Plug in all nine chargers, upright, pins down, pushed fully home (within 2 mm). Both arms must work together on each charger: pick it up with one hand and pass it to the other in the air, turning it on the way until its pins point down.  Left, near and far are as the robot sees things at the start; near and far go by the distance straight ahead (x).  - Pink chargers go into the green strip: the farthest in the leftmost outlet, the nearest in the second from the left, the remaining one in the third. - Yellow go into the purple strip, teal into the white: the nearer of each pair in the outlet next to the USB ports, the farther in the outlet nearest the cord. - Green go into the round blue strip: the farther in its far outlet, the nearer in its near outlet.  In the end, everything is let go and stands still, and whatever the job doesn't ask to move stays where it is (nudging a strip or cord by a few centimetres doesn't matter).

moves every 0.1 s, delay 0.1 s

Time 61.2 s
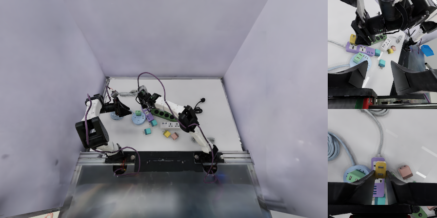C559 R464715392467575558588501548027 L444688364591525533541448425068

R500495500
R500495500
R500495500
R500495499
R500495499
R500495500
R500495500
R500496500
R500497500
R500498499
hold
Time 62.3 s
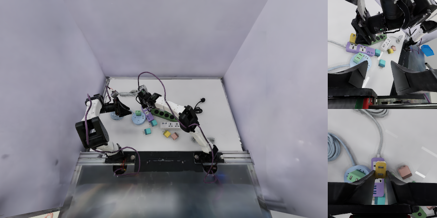C559 R464714393467574558588502548027 L444688364591525533541448425068

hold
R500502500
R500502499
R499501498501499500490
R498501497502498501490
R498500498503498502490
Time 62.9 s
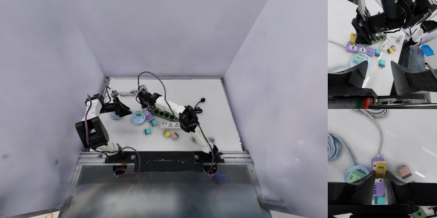C559 R465715392467574558588501548027 L444688364591525533541448425068

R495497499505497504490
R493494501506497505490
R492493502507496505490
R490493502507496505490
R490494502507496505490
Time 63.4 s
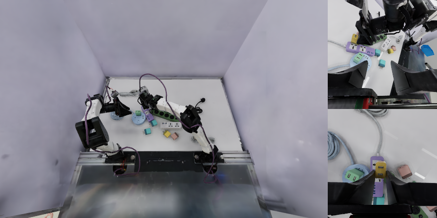C559 R465715392464571560587502549027 L444688364591525533541448425068

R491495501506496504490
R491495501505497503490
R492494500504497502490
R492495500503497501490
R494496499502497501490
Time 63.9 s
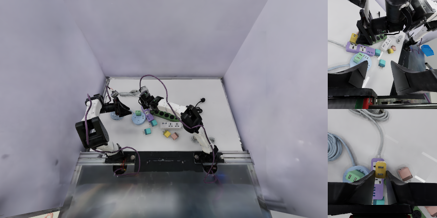C559 R464714392461568562586503551027 L444688364591525533541448425068

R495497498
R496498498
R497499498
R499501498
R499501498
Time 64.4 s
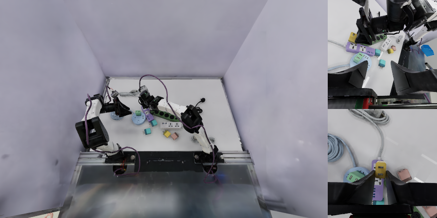C559 R464713393460566563586502552027 L444688364591525533541448425068

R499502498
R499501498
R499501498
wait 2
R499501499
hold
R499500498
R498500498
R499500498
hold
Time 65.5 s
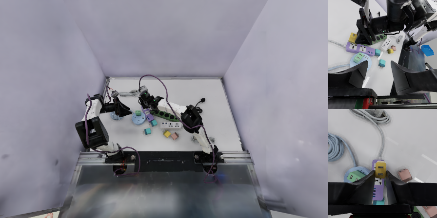C559 R463714392459566563585503552027 L444688364591525533541448425068

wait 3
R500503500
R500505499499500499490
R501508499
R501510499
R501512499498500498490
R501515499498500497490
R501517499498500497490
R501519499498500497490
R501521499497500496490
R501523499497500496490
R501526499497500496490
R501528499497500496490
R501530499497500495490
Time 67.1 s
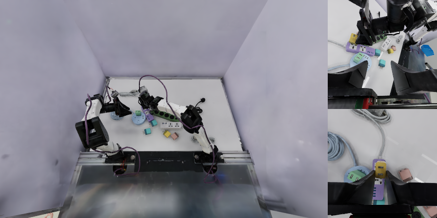C559 R463714392460567562585502553027 L444688364591525533541448425068

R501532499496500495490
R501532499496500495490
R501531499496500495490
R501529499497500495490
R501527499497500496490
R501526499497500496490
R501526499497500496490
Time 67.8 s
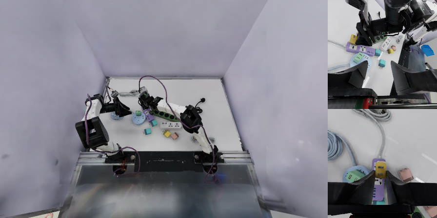C559 R463716392460568562585502553027 L444688364591525533541448425068

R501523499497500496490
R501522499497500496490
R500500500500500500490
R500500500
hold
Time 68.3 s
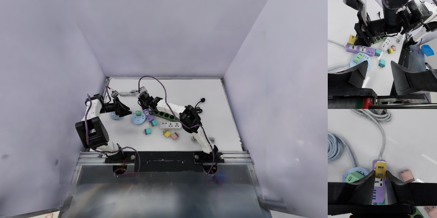C559 R462716393460567562585502553027 L444688364591525533541448425068

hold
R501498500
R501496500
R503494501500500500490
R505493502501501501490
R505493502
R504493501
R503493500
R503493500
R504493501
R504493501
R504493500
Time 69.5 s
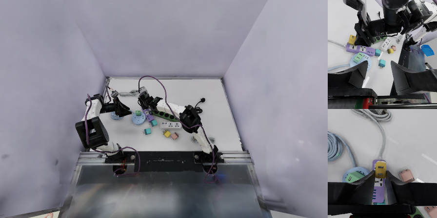C559 R462716393460567562585502553027 L444688364591525533541448425068

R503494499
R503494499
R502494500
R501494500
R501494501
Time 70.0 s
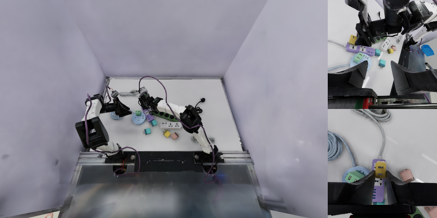C559 R463716392460567562585502553027 L444688364591525533541448425068

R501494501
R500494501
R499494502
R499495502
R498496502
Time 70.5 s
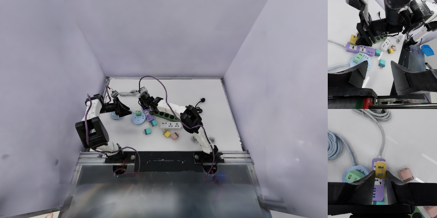C559 R464716392460568562585502553027 L444688364591525533541448425068

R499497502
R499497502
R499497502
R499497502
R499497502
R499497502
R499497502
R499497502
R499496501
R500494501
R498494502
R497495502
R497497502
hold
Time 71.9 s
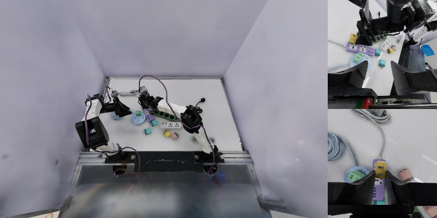C559 R463713392459566563585503553027 L444688364591525533541448425068

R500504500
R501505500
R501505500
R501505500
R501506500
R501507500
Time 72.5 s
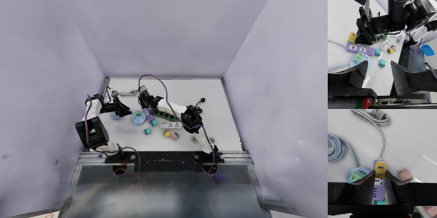C559 R462712393459566563585503553027 L444688364591525533541448425068

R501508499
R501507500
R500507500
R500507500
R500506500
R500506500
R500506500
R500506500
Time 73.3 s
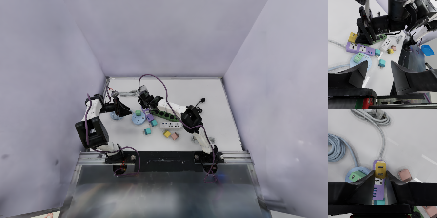C559 R463713393459566563585503552027 L444688364591525533541448425068

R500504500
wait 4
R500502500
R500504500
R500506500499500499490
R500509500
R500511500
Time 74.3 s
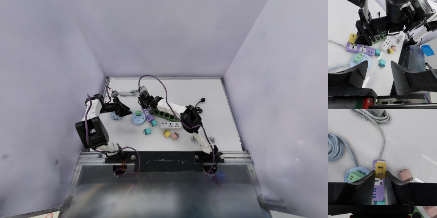C559 R463715393460567562585502552027 L444688364591525533541448425068

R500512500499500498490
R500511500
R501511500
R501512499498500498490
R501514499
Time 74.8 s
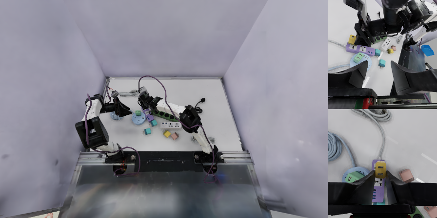C559 R463716393461568562585502552027 L444688364591525533541448425068

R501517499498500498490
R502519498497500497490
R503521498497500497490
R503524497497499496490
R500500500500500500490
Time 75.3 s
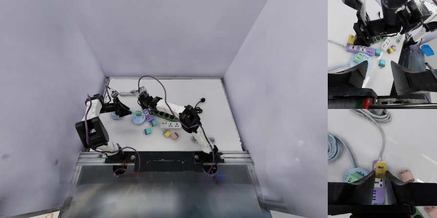C559 R462716393460567563585502552027 L444688364591525533541448425068

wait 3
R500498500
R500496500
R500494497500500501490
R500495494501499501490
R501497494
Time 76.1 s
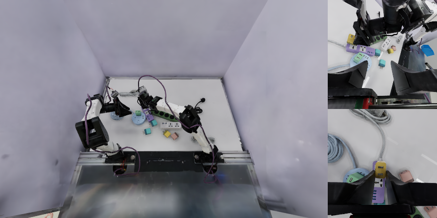C559 R462715394460567563585502552027 L444688364591525533541448425068

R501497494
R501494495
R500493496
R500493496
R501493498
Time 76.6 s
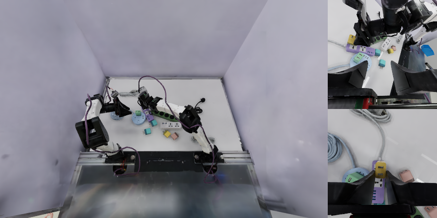C559 R463716393460567563585502552027 L444688364591525533541448425068

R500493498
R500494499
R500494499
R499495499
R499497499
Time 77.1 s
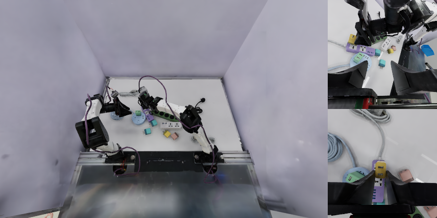C559 R463715393460566563585502552027 L444688364591525533541448425068

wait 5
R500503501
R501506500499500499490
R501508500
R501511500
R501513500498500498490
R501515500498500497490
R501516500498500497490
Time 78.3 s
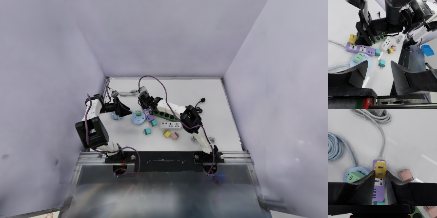C559 R463715392460567563585502552027 L444688364591525533541448425068

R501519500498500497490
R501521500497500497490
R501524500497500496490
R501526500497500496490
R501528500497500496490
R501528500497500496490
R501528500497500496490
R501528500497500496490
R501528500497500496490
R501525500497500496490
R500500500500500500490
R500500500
